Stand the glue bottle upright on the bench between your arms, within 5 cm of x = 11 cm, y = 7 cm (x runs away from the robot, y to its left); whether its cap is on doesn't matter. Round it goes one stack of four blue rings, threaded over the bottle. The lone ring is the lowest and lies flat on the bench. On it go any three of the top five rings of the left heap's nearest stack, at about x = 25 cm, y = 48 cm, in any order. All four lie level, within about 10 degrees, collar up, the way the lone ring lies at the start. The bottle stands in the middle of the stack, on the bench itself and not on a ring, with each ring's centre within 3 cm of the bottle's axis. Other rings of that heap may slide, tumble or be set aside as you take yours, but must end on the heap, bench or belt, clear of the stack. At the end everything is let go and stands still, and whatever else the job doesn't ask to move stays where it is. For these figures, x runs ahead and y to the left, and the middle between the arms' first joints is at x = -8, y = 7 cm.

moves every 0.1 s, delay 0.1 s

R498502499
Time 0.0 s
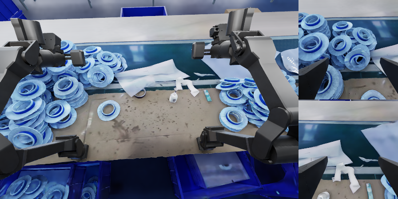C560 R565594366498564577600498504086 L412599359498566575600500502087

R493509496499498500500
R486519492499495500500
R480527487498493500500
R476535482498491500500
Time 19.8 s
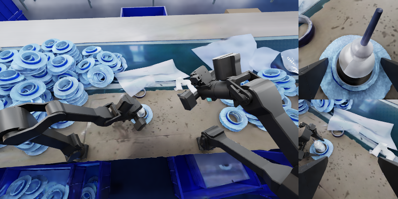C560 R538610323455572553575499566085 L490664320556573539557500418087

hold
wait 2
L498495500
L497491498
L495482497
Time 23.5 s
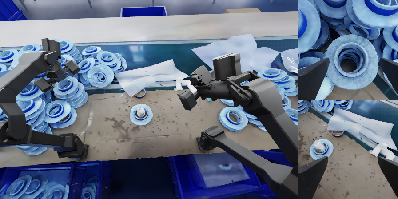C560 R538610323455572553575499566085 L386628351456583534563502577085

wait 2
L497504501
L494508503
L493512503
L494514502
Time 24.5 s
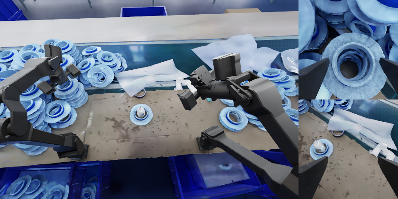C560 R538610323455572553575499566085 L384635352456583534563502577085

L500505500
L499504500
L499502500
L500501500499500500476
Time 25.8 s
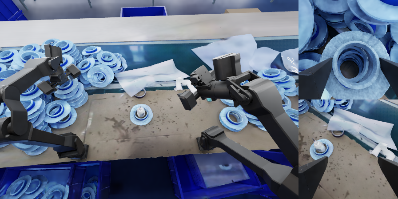C560 R538610323455572553575499566085 L384635352456583534564503577074

L508484502
L502494501
hold
hold
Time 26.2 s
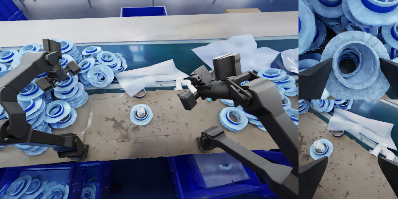C560 R538610323455572553575499566085 L387629352458584535567503575074

L504500502500502500490
L518501506500508500490
L539502512500518499490
L559504514499527499490
L575504512499534499490
L588504506499539499490
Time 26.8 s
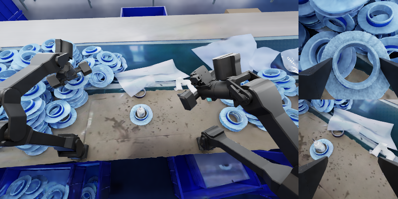C560 R538610323455572553575499566085 L404631357470584544584502554074

L599504497499544499490
L604504485499547500490
L604504472500548500490
L599502461501547499490
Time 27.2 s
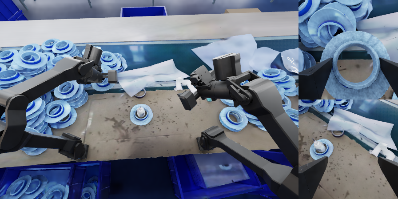C560 R538610323455572553575499566085 L443633354502586552600501495074

L591502451501546499490
L579502446502543499490
L565501445502538499490
L551500450502531499490
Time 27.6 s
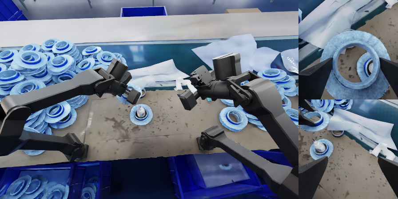C560 R538610323455572553575499566085 L477634334533585541578500438074

L534500461501523499490
L519500476501514499490
L507500490500506500490
L501500498
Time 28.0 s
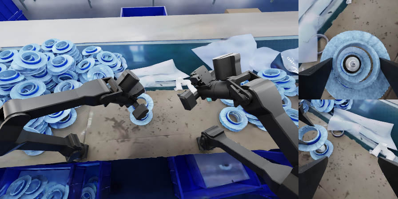C560 R538610323455572553575499566085 L490634321545584531558499418074

hold
hold
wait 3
L501506499501500499490
L500512499
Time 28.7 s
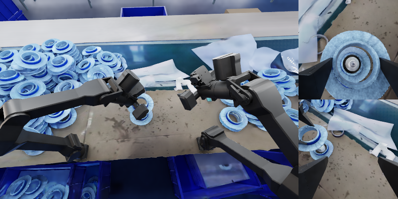C560 R538610323455572553575499566085 L490634321545584531558500418074

L500515499
L500514500
L500515499
L500515500
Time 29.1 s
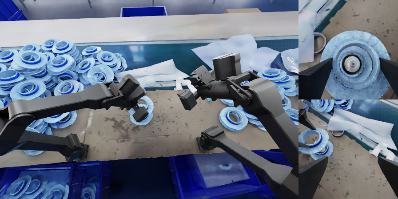C560 R538610323455572553575499566085 L490639320545583531557500418074

L500515500
L500515501
L499515500
L499515500
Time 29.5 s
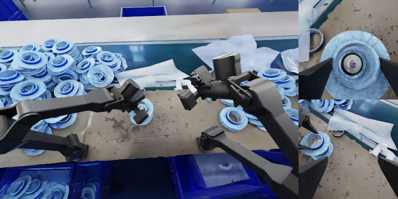C560 R538610323455572553575499566085 L490645320545583531557500418074

L500515500
L500515500
L499515500
L499515500
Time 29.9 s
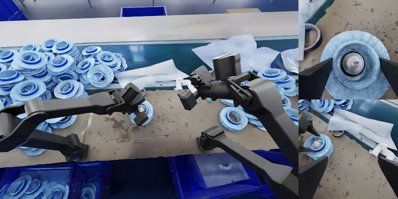C560 R538610323455572553575499566085 L490651320545583531557500418074

L500515500
L500515500
L500511500
L500507500
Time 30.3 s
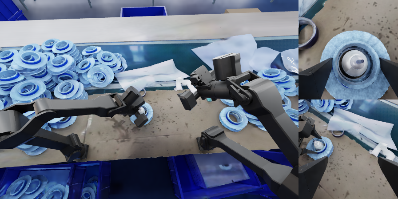C560 R538610323455572553575499566085 L489657320545583531557500418074

L500504500
L499503500
L500501500500500500514
L499501500500500500513
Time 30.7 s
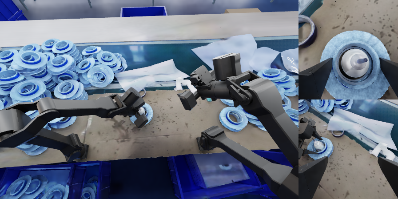C560 R538610323455572553575499566085 L489658320545583531557500418074

L500500500500500500510
hold
hold
hold
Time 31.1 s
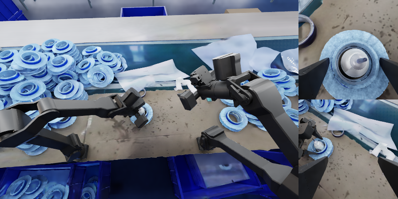C560 R538610323455572553575499566085 L489659320545583531557500418085

hold
L498496499
L496491498
L492483496
L489480495
L482471492
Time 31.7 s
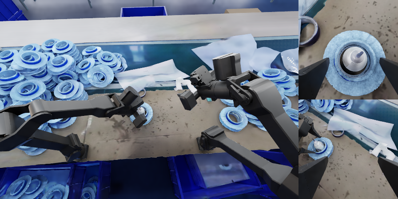C560 R538610323455572553575499566085 L487654319545584531558500418085

L476464489
L476466489
L480472491
L489485495
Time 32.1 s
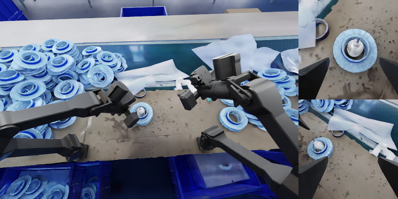C560 R538610323455572553575499566085 L479642316545583532558500418085

L496495498
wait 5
L497500504500497500500
L490500515500491500500
L479499530499482501500
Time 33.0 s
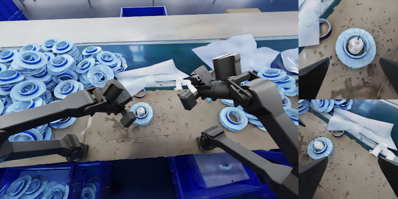C560 R538610323455572553575499566085 L476639316545583533559500420085

L466497543498472501500
L453496551498465501500
L438497554498459501500
L426496553499455501500
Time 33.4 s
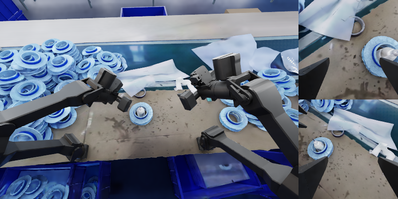C560 R538610323455572553575499566085 L461638333527585546586499449085

L416495547500452500500
L408495538500451500500
L403495527500452500500
L403494515501454501500
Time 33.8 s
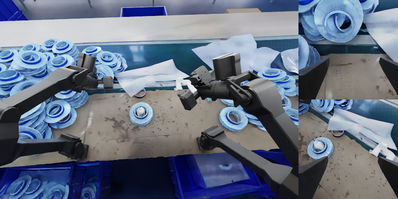C560 R538610323455572553575499566085 L428636351493585552599500514085

L409495504501457501500
L420495496501462501500
L434496491501469501500
L451497490501477501500
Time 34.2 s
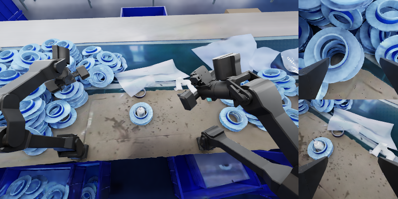C560 R538610323455572553575499566085 L393634352464584541576501565085

L471499493500486501500
L488500497500494500500
L498500500
hold
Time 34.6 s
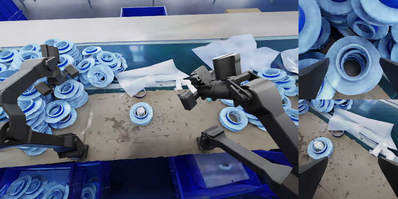C560 R538610323455572553575499566085 L383634350456583534564502577085

hold
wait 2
L498504501
L497509503
L496513502
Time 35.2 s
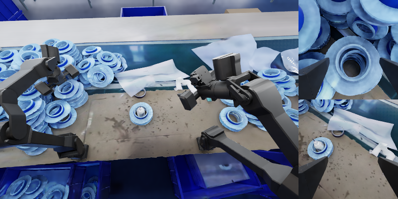C560 R538610323455572553575499566085 L383634350456583534564502577085

L498514501
L500514501
L499513500
L500507500
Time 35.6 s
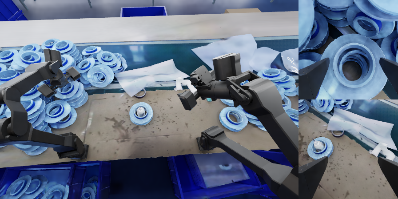C560 R538610323455572553575499566085 L382640351456583534564502577085

L500505500
L500505500
L500505500
L500503499
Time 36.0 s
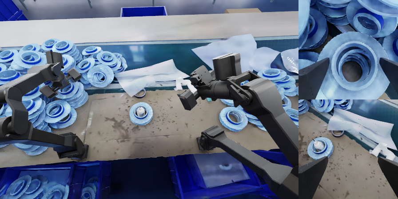C560 R538610323455572553575499566085 L382642351456583534564502577085

L500501500500500501476
L500501500500500501476
L500500499500500500486
L500501499500500500489
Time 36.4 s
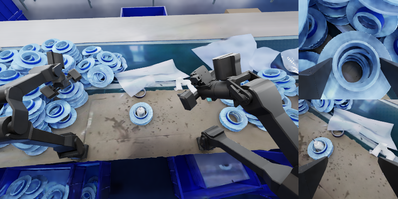C560 R538610323455572553575499566085 L382642351456583534564502577074

L500501500500500500489
L500500500500500500489
L500496500
L500493499499501500490
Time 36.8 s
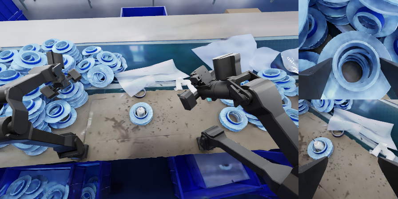C560 R538610323455572553575499566085 L382642351456583534564502577074

L502486500
L503481501501502500490
L508481501
L513481502501503500490
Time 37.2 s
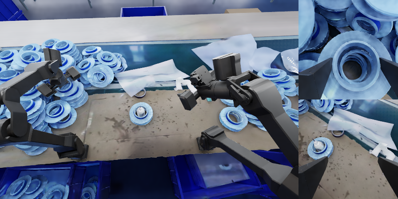C560 R538610323455572553575499566085 L383637351457583535565503576074

L510489501
L503495501
hold
hold
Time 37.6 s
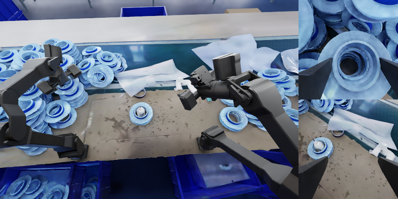C560 R538610323455572553575499566085 L386633351458583536567502574074

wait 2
L503499502500502500490
L515500506500507500490
L531500510499514500490
L548502513499521499490
L561502513498528499490
L572501510498533499490
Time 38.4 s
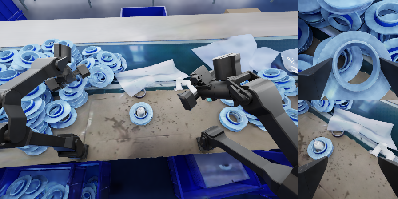C560 R538610323455572553575499566085 L400634355467584543582502558074

L583501504499537499490
L590501496500540499490
L593501486500541500490
L593500475499542500490
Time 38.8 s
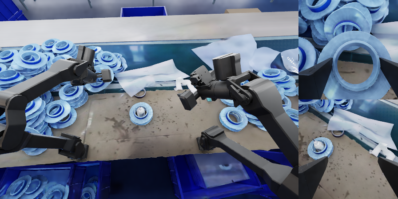C560 R538610323455572553575499566085 L433634356494585552600501509074

L590500466500542500490
L583499459501541500490
L574499453501539500490
L564498451501536499490
